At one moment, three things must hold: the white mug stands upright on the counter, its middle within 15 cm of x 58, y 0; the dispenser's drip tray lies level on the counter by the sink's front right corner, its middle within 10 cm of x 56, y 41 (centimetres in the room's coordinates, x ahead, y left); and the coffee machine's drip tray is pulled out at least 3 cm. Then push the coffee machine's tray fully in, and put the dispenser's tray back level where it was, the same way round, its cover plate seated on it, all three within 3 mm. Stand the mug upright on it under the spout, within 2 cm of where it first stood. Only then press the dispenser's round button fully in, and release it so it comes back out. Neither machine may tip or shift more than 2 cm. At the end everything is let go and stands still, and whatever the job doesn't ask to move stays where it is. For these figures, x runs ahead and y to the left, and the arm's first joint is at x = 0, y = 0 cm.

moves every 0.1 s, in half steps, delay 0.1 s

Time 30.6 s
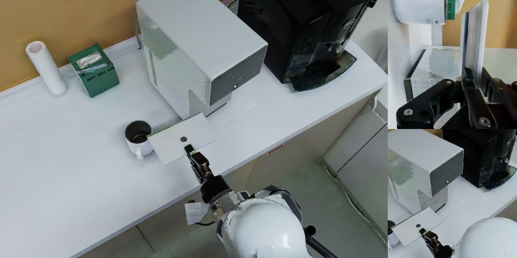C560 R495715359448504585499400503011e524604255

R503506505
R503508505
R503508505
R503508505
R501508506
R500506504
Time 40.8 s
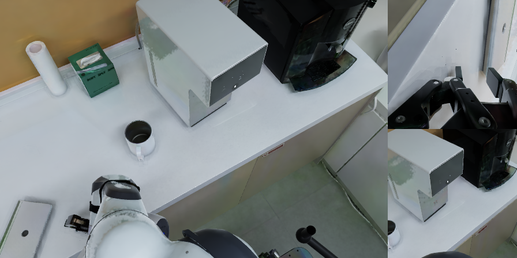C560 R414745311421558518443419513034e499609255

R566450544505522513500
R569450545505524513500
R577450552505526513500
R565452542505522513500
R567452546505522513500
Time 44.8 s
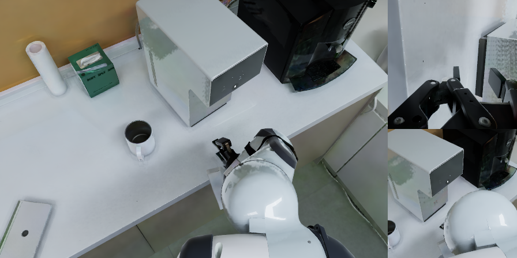C560 R518740372460557572471418549039e523609265

R567482555508512507500
R571482557506512508500
R578482563506514508500
R566482556508512507500
R570482556508512507500
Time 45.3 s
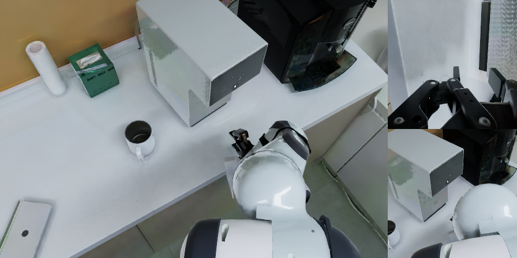C560 R530740379465557575475418551039e524611269

R573484557508512507500
R583482563508514507500
R567482555508512507500
R570482556507512505500
R574484558507512505500
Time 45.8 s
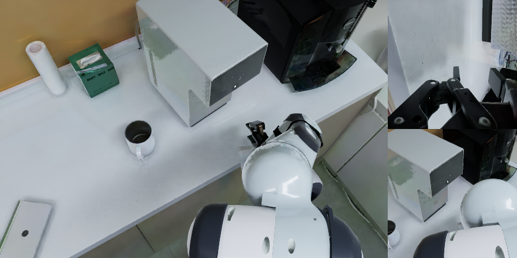C560 R544740387472556578480417552039e526615275

R583484563507514505500
R571484553507512505500
R576486555506514503500
R579486555506516503500
R589486562506518503500
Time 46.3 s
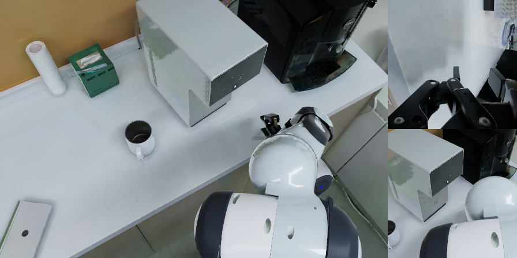C560 R556741395478555580484417553039e528619280

R574484554506514503500
R579486555506516503500
R583486558506516503500
R592486562506518503500
R578484554505516502500
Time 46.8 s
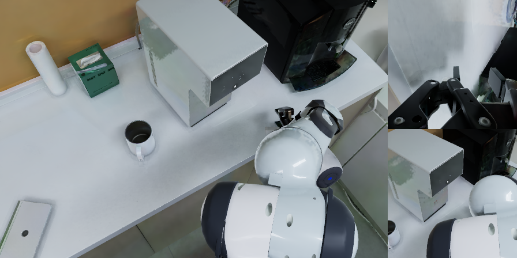C560 R569742402484555582489417554039e531625286

R581486555505516502500
R576486555505516502500
R576484555506514503500
R572482550506514503500
R561482542506510503500
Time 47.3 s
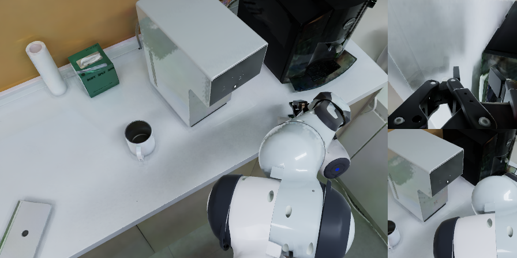C560 R581743409492555583494417555039e533631291

R551482536505510502500
R545480533505508502500
R538478530505506502500
R536476526507506501500
R535476524507506501500
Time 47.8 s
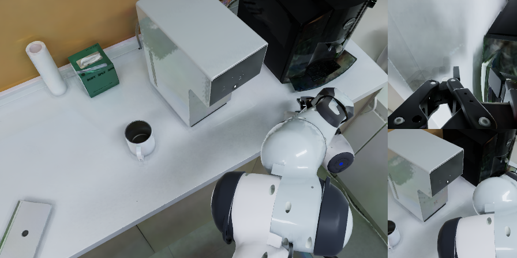C560 R587744413495556583496417555039e535635294

R535476524507506501500
R535476524506506503500
R532476522506506503500
R525476518506504503500
R522474516505502502500
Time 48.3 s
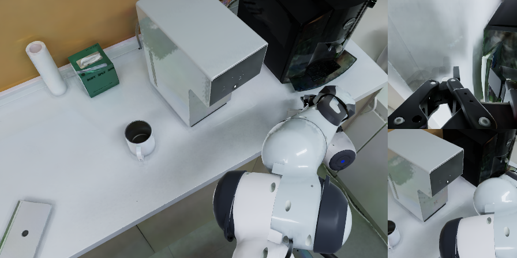C560 R591744415497555583497417555039e535637295

R518474513505502502500
R515472512505502502500
R515472512508502503500
R514476509505502502500
R508482507
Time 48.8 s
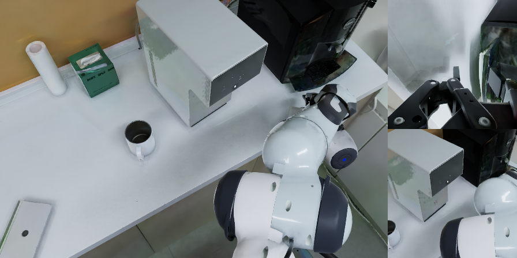C560 R592743416498555584498416555039e536638295

R502488504
R496494502
R495496498
R495498498
R495498498
R495498498
R496498497
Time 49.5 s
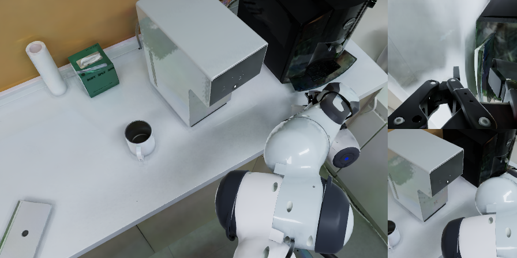C560 R594741417498554584498416554039e536638295

R496498497
R498498496
R498500496
R498500496
R498500496
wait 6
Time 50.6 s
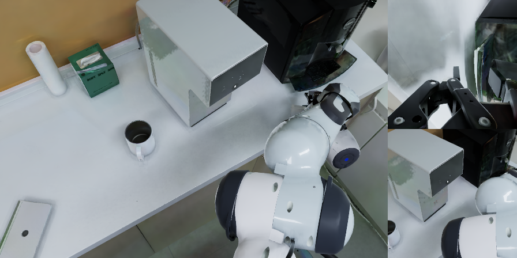C560 R593741417498553585499415553039e536638295

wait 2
R500506518
R504510537
R505514552
R508520562
R510528558
R513532554
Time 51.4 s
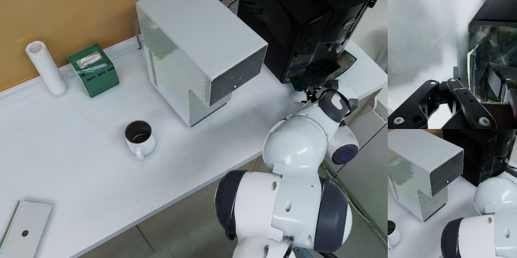C560 R592740421497552586498414552039e536639296

R515530549
R516526543
R519522535
R518520534
R518520534
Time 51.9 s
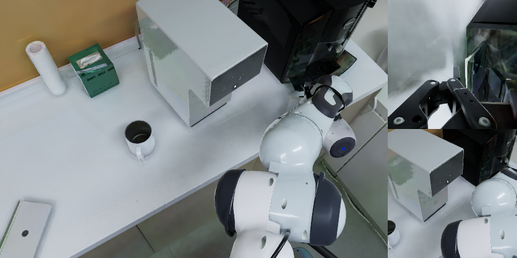C560 R591741426496552586498414551039e536644299

R518518534
R518520534
R518520529
R518520522
R518520517
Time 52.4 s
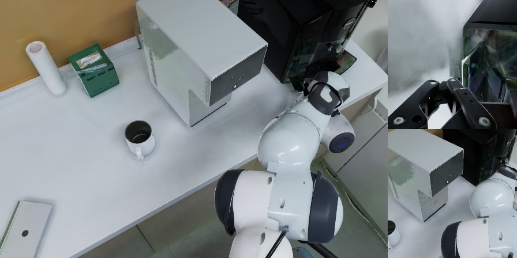C560 R592741429496552586498414552039e537647300

R517518516
R516518514497504499460
R516518514497504499460
R512514514497502499464
R509508513497502499473
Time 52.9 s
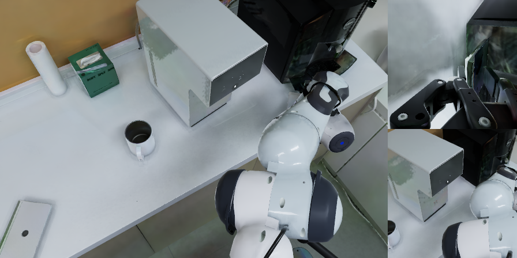C560 R593743430497553585499415553023e537648300

R500500500500500500481
R500500500500500500481
R500500500500500500481
hold
R504500491
R509500482
R515500472
R520500465
R524500456
R528500447
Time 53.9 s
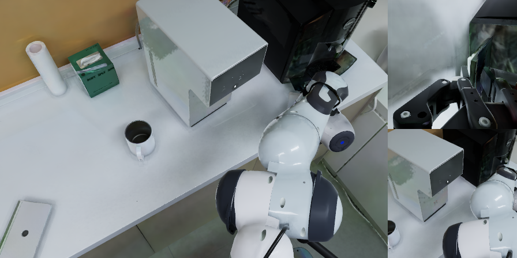C560 R593744430497553585498415553019e537649300

R532500440
R533500438
R533500435
R533500435
R532500436
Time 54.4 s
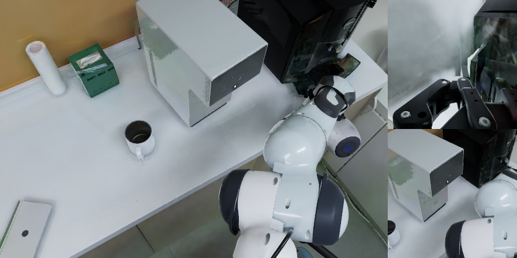C560 R596744426496553584498415553019e539646299

R529500439
R524500447
R517500459
R510500472
R506500481
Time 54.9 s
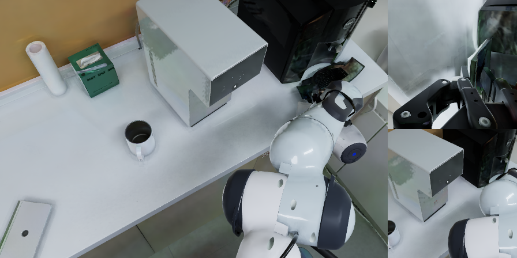C560 R598744421496554584498416554019e540644298

R502500487
R502500487
R502500487
R502500487
R502500487
R502500487
R502500487
R502500487
R502500487
R502500487
R502500487
R502500487
R502500487
R502500487
R502500487
R498500496
R493500504
R489500510
R487500518
R482500525
R478500532
R477500537
R477500537
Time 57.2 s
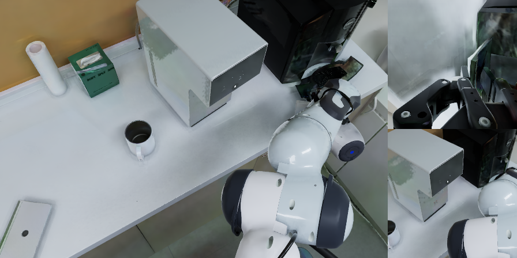C560 R597744423497554584498416554019e539645298

R478500539
R478500539
R478500539
R479502538
R479502538
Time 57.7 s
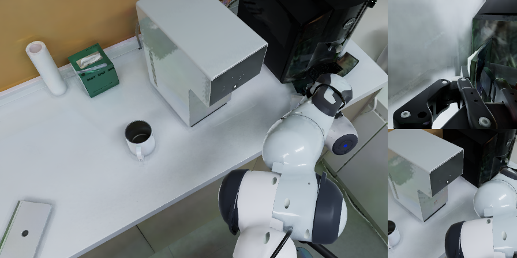C560 R594744428497554584498416553019e538647300

R481502537
R482502534
R482502534
R485502531
R488500524
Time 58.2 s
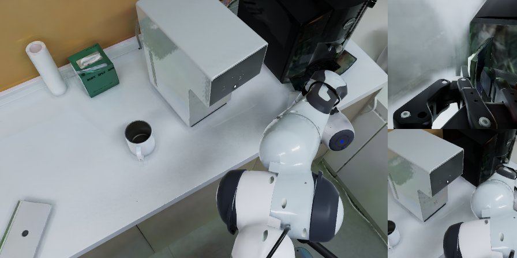C560 R593744430497554584498416554019e538649300

R490502519
R494502514
R496502509
R496502509
R496502509
R496502509
R496502509
R496502509
R496502509
R496502509
R496502509
R496502509
R496502509
R496502509
R496502509
R496502509
R498498496504500503522
R500496482504500503522
R500490453504498503522
R497480427503498501514
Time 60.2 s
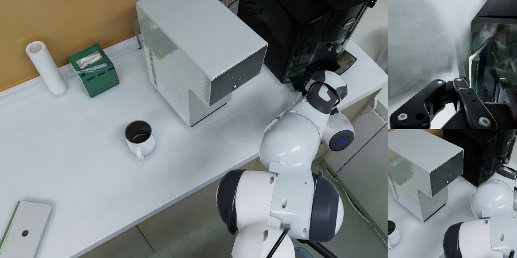C560 R594744429498555584499416555032e538648300

R493472431504496500505
R464460428507490501500
R437458427507486501500
R419460423507482501500
R402464421507482501500
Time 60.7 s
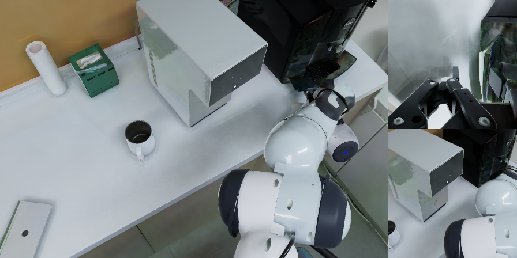C560 R593745420496555583498417555041e538642297

R394464423507480501500
R387464424507480501500
R410466437507484501500
R412466436507484501500
R409466435507482501500
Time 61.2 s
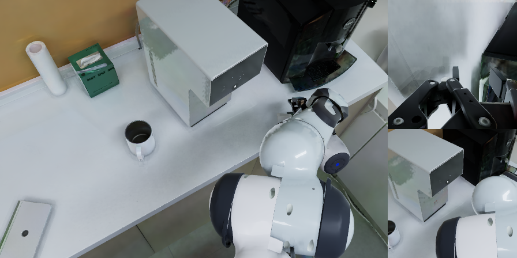C560 R579744412489556582494417555041e534633292

R403466432509480500500
R419468441509484500500
R415468438509484500500
R412468436509484500500
R403468432509482500500
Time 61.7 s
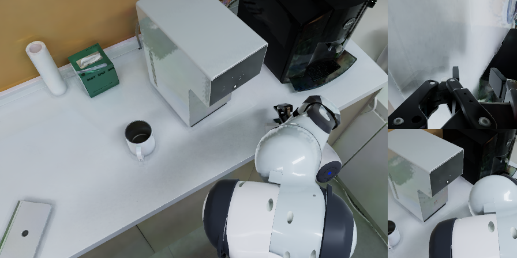C560 R566743404482556581489417555041e531626286

R419468441509486500500
R418468439510486502500
R414468437510484502500
R405470432510482502500
R422470442507486501500
